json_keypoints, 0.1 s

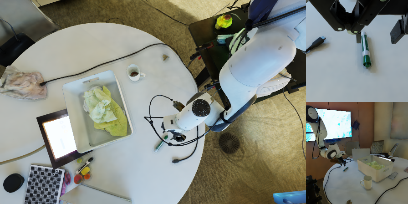R 557 330 98, 34 20 -92, 51 -86 0, 53. Camera 631 281 949, -6 -18 -98, -95 32 0
{"arm": {"points": [515.9, 305.8, 208.5, 538.5, 361.8, 98.6, 575.5, 298.9, 98.3]}}

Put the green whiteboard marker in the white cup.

{"arm": {"points": [520.6, 315.4, 197.6, 543.4, 372.0, 88.0, 580.9, 309.4, 87.8]}}
